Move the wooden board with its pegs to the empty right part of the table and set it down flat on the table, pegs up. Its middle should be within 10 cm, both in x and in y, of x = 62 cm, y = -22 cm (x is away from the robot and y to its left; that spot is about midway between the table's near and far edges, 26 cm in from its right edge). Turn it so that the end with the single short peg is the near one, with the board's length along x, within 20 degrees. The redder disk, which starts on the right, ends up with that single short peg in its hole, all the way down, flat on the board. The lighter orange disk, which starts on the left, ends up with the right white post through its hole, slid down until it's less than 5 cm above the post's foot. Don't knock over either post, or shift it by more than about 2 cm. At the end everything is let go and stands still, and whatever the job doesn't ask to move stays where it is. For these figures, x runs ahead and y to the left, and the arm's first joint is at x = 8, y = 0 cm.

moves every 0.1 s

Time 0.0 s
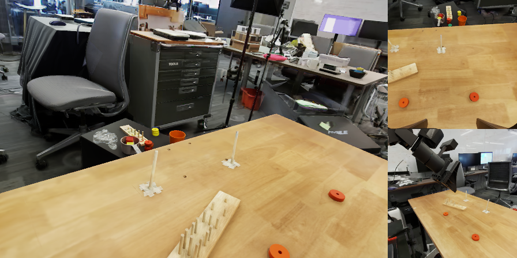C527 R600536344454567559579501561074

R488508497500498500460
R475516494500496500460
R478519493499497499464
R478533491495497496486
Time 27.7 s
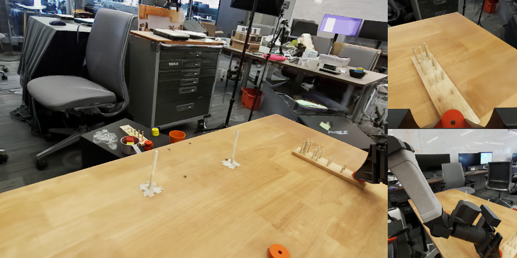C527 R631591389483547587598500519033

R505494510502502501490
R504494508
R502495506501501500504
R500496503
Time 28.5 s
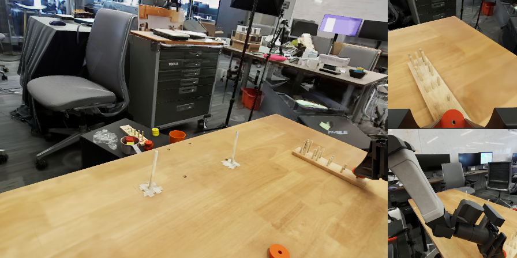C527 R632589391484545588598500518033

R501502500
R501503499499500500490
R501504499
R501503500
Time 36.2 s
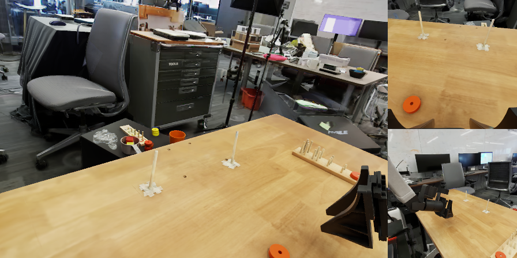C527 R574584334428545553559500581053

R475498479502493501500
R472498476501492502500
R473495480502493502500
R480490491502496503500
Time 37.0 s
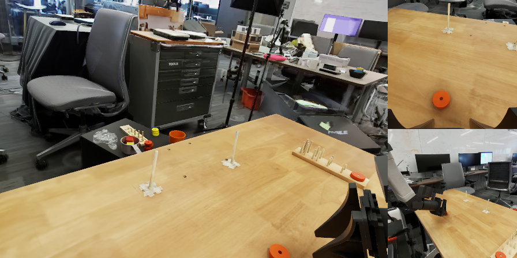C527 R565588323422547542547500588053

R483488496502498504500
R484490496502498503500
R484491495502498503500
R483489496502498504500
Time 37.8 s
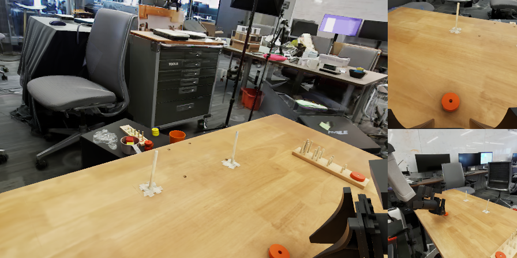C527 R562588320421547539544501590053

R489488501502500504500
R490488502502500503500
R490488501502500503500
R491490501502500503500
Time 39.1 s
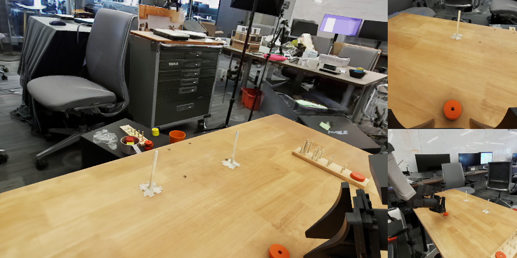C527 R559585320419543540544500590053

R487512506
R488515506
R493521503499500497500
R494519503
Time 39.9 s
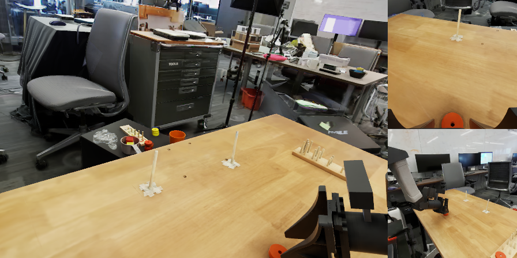C527 R552591324418542540544500590053

R498516501
R499517500
R499516500
R500514500
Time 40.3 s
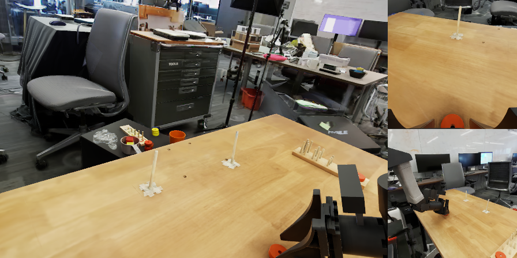C527 R551593324419542540544500590053

R501511499
R502509499
R502508499
R502508499
R502508499
R502507499
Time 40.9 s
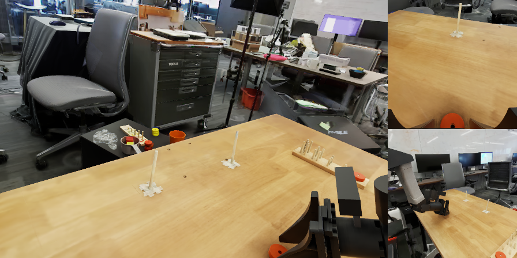C527 R551595324419543540544500590053

R501505499
R501503499
hold
hold
hold
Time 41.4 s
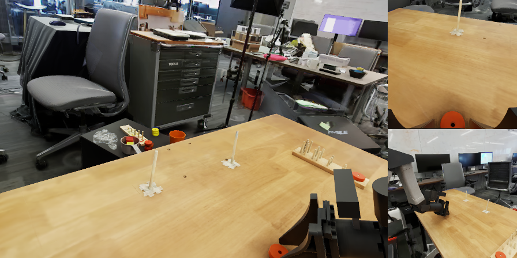C527 R551596324419544540544500590053

R500500500500500500473
R500500500500500500473
R501500500500500500487
R501500500500500500493
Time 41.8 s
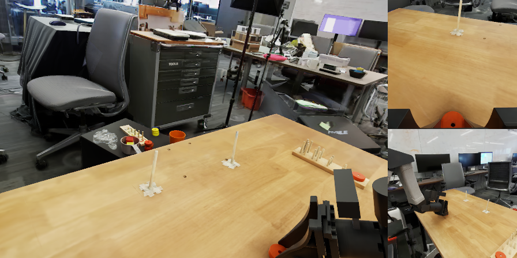C527 R551596324419544540544500590033

R500500500500500500493
R501501500500500499493
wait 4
R498491501501500502490
R495481502502500504490
R496470517501503504490
R496458532499506503504
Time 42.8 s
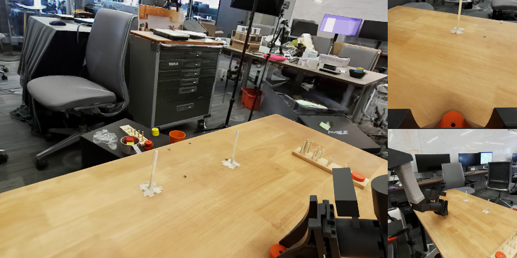C527 R552595325421547540545500589033

R493445548499508504500
R491436559499510506500
R490442554499508507490
R491451546499507507490
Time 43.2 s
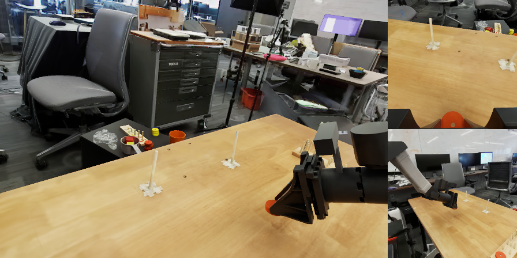C527 R551582342427549548555501583033

R494459540498506506504
R496470526498504505500
R495472529498504505500
R496477532497504503490
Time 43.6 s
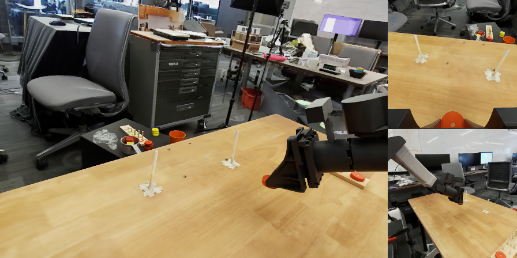C527 R550574352429549551560503580033

R495476541497506503490
R497484532498504503504
R498490531497504502500
R498494533495505501500
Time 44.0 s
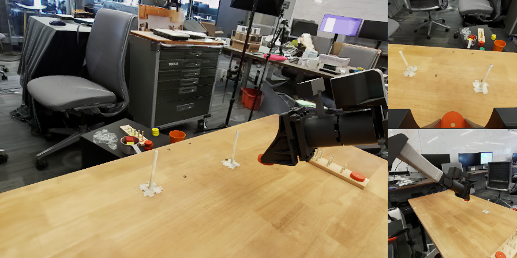C527 R549569363432550554564504576033

R496491542495506501490
R498491532497505502490
R498491533497505503504
R498495533496505502500
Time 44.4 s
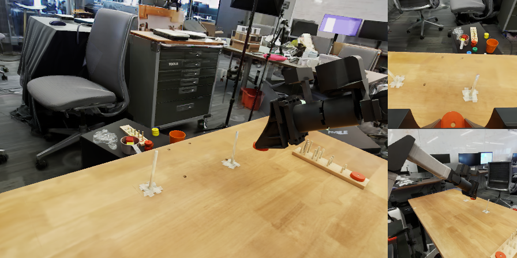C527 R548567374436552557569506572033

R496496536496505502500
R499497533497505502490
R500497528497504502490
R499497522497503502504
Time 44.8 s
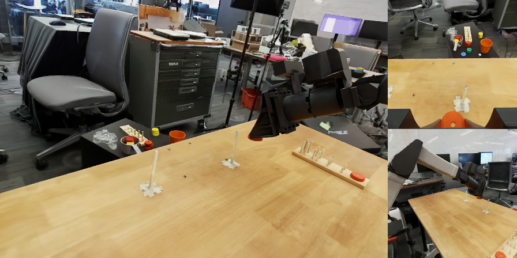C527 R547566384439554558572507569033

R499498519498503502500
R500499517498502502500
R501500515498502502490
R502501514498502502490
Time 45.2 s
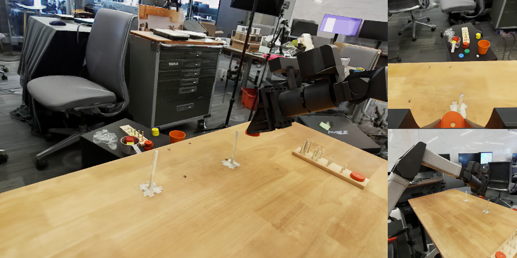C527 R546565388440554559574507567033

R502501514498502501504
R501501513497502501500
R501500512498502502500
R502500510499502502490
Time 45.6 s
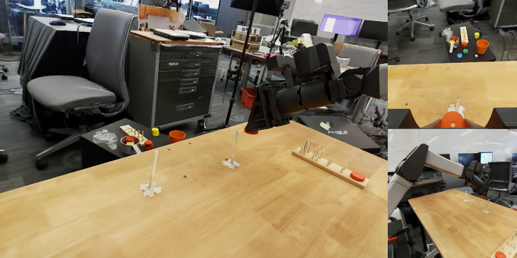C527 R546565391441555559574508567033

R503501507
R502501506498501502504
R502501506
R503501506
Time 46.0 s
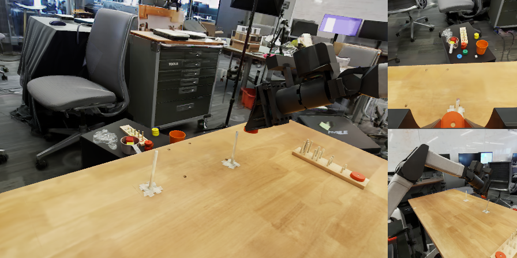C527 R546565392441555560575508566033

R503502504499501501490
R501502502
R499501499499500501504
R498500499
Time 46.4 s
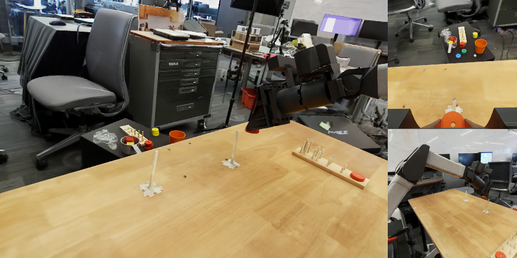C527 R547566392441555560575510565033

hold
R499499500500500500490
hold
R500499500501500500504
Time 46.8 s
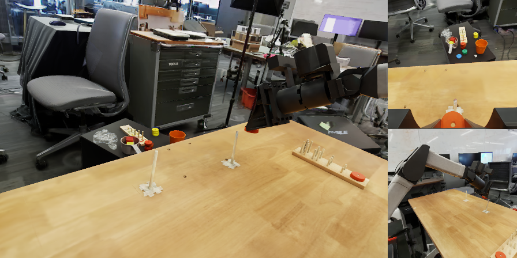C527 R547566392441555560575510565033

hold
hold
R494501507500500499490
R490501514
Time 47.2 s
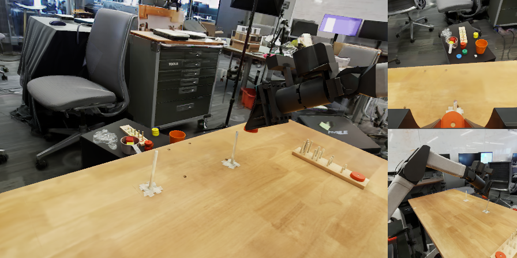C527 R546566394441555559575510565033

R489501515500500500504
R491502513
R492502512
R492501512500499500490
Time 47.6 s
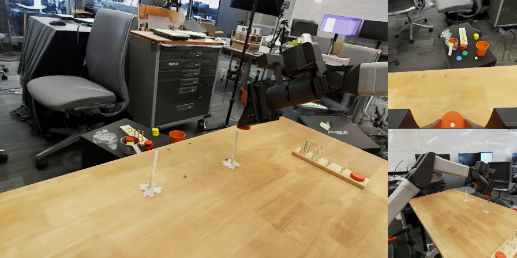C527 R542566398441555559575510565033

R494501510
R497501508500500500504
R499504506
R500506505
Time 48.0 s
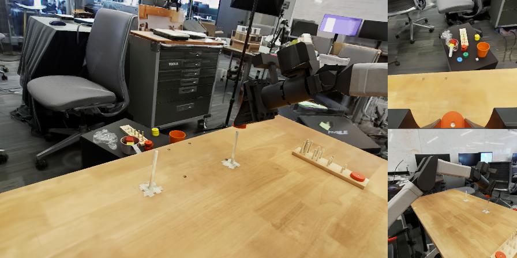C527 R540567400441555559575511565033

R500509505499500499490
R500508504
R501505503500500500504
R502502502
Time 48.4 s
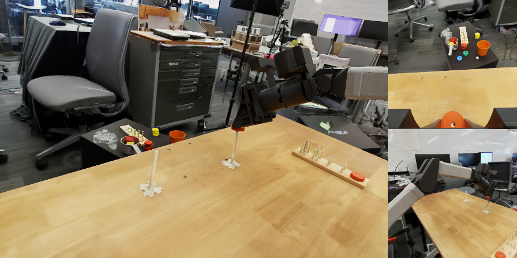C527 R540569400441556559575511565033

R502501502
R503502501500500499490
R503502501
R503502501500500499504
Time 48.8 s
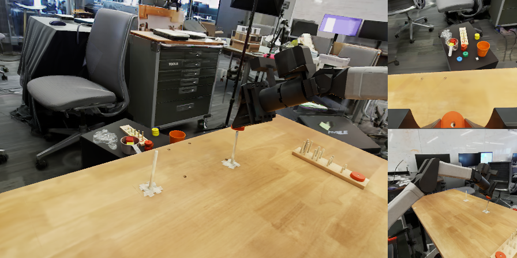C527 R540569401441555559575511565033

R502502501
R502502500
R501502500500499500490
R500502499
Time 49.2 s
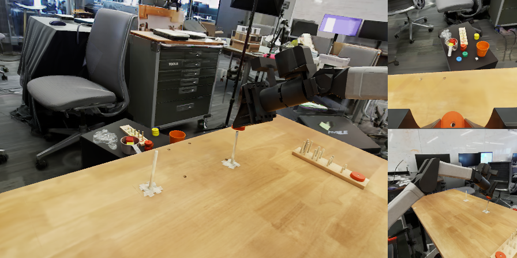C527 R540569401441555559575511565033

R500502499500500499504
R501503499
R501502499
R501502499500500499490
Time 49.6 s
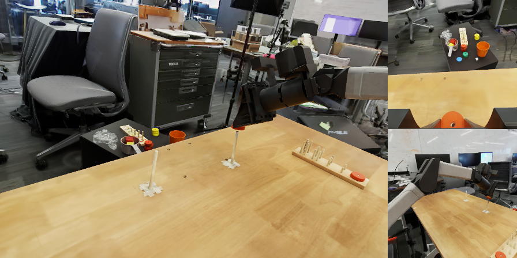C527 R540569401441555559575511565033

R501503499
R500502499500500500504
hold
R499498500
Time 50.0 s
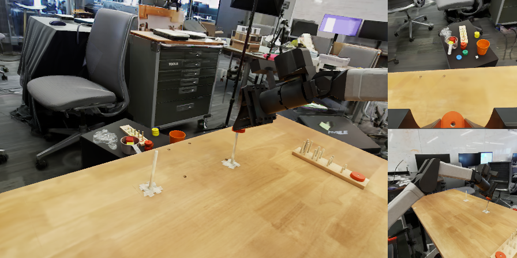C527 R540570401441556558575511565033

R499496500500500501490
R499496501
R499496500500500500504
R499496501
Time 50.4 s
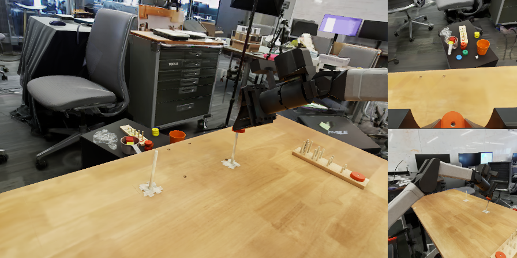C527 R541571401441557558575511565033

R499496501
R498494502501500501490
R498495502
R499497501501500501504
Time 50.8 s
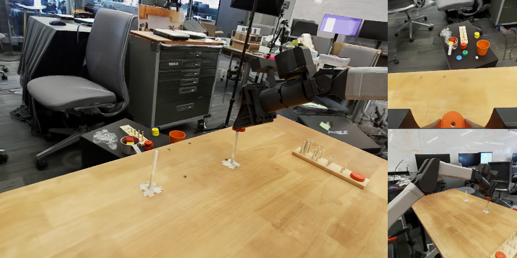C527 R540569401441556558575511565033

hold
hold
R500501500500500500490
R500503500
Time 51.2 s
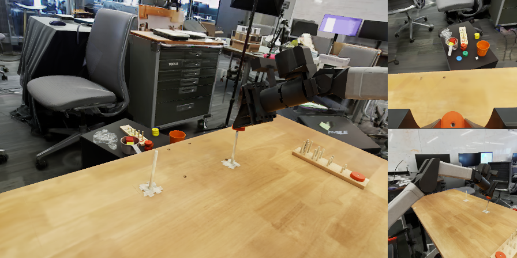C527 R540569401441556559575511565033

R500503500500500500504
R500504500
R501506499
R501508499499500500490
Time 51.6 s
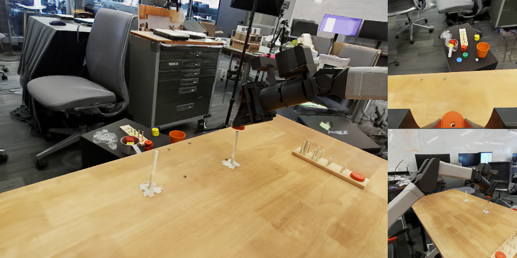C527 R540568402440554559575511566033

R502509498
R502511497498500498504
R503512497
R503512497
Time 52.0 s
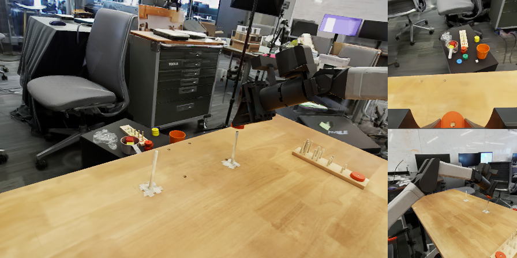C527 R539568402440554560575511566033

R503513497498500498490
R502513497
R502513497498500498504
R502512498
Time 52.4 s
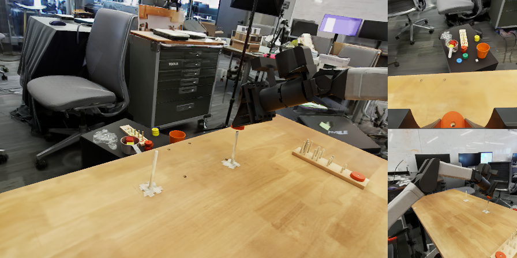C527 R540569402440554559575511566033

R502512498
R502513498498500499490
R502513498
R502513497498500498504
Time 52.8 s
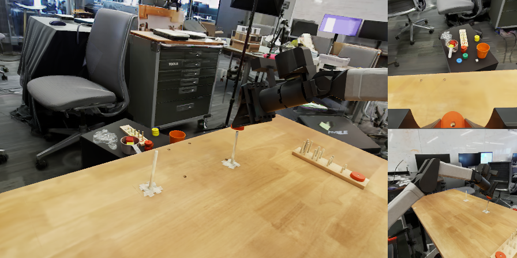C527 R540569402440554559575511566033

R502512498
R502511498
R502511498498500499490
R501509498
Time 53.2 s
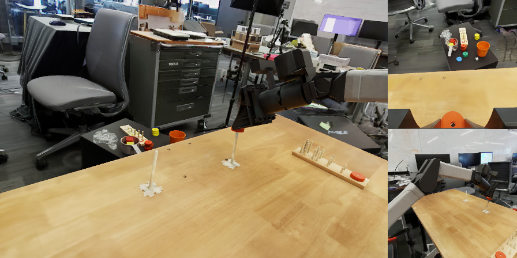C527 R540571401441555559575511565033

R500506499499500499504
hold
hold
R500498500500500500490
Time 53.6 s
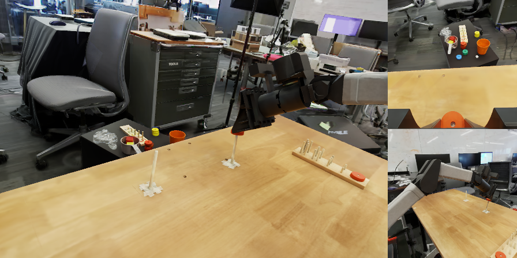C527 R540573401441556558575511565033

R500497500
R500497500500500501504
R500497500
R499497500
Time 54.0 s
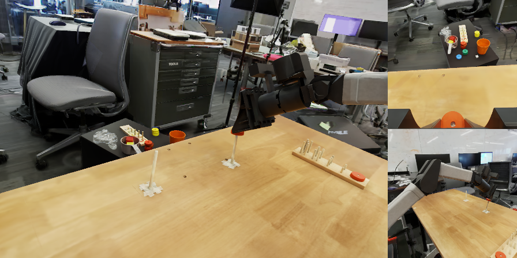C527 R540573401441556558575511565033

R499497500501500500490
R500497500
R500497501501500501504
R500497501
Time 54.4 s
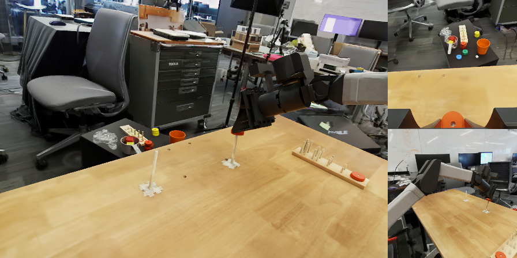C527 R540573401441556558575511565033

R500497500
R500498499500500500490
R500497500
R500496500500500500504
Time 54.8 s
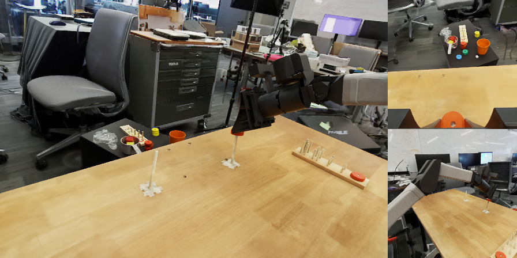C527 R540573401441556558575511565033

R500496500
R500496500
R500496501501500500490
R500496501
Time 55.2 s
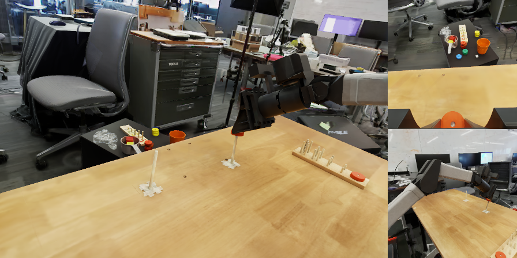C527 R540573401441556558575511565033

R500496500500500500504
R500497500
R500497500
R500497500500500500490
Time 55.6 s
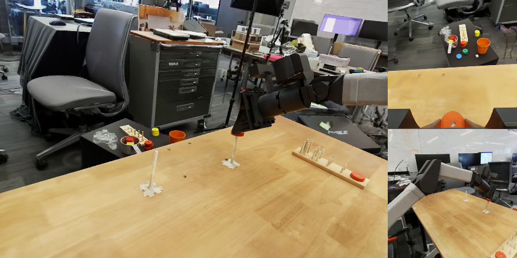C527 R540573401441556558575511565033

R499499499
R498500498500499500504
R498502498
R499503499
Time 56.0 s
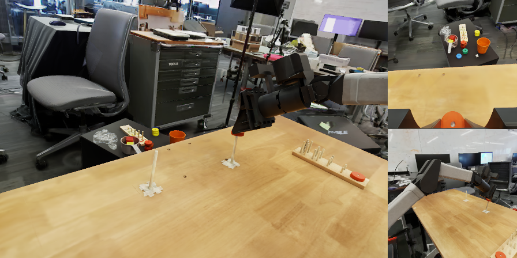C527 R540573401441557558575511565033

R500505499500500500490
R500507499
R500509498500500500504
R501511498
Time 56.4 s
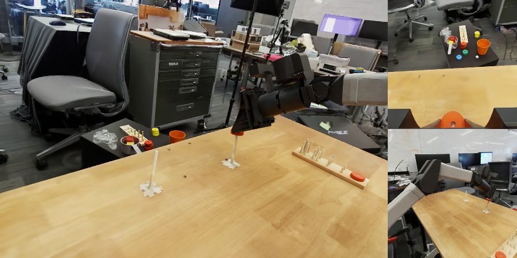C527 R540573401441556558575511565033

R502513497
R502512497499500500490
R501511497
R501511497500500500504
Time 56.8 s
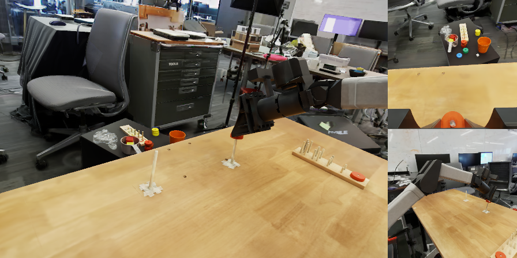C527 R540576401441556558575511566033

R501509497
R502510497
R502507497500501499490
R501505498
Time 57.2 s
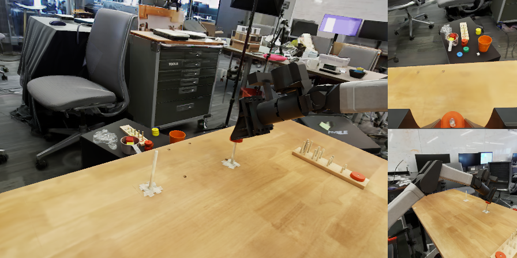C527 R540578400441556558574511566033

R501507498500501500504
R501509497
R501512496
R500500500500500500490
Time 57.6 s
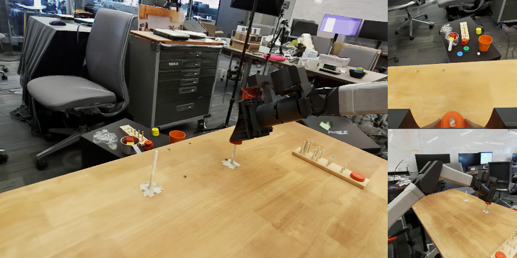C527 R540579400441556558574511566033

R500500500
R499498501500500500504
hold
hold
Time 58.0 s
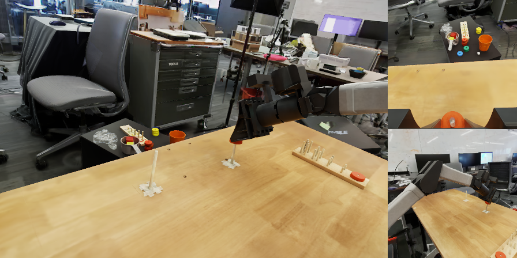C527 R540579400441556557574511566033

R499500501501500501490
hold
R499501500501500500504
R500502500
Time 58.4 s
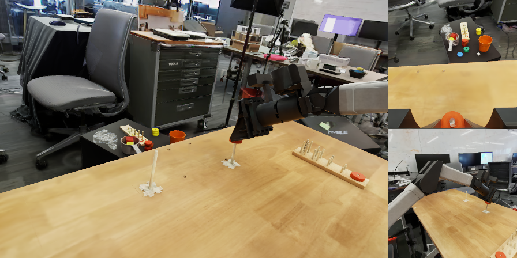C527 R540579400440556558574511566033

R500502500
R500503499500500500490
R501503499
R501504498499500499504
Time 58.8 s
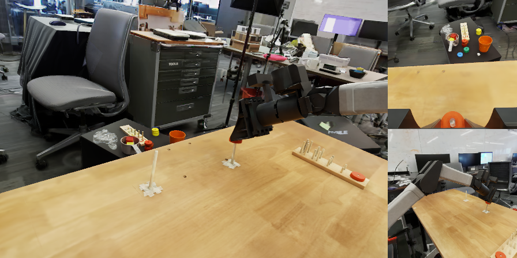C527 R540579400440556558574511566033

R502505498
R500500500500500500500
R500500500500500500490
hold
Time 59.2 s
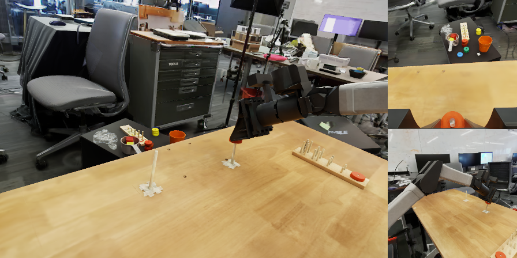C527 R540579400440556558574511566033

R500500500500500500504
R501501499
R501502499499500499500
R502503498499500499490
